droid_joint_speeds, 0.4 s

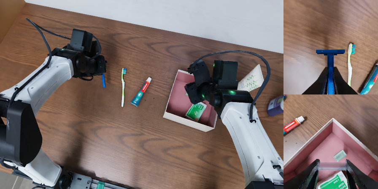R joints 11 105 76 -30 -15 -23, 440 -127 123, 44 34 -83, 61 -79 0, 42. L joints 0 109 78 -35 8 -20, 443 240 89, 40 -12 -91, 29 -92 25, 9. Camera 141 -9 760, 33 8 -94, 24 -97 0

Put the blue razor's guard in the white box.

[-0.01, 0.38, 0.00, 0.00, -0.02, -0.02, 0.60, -0.01, 0.38, 0.08, -0.13, -0.09, 0.13, 0.95]
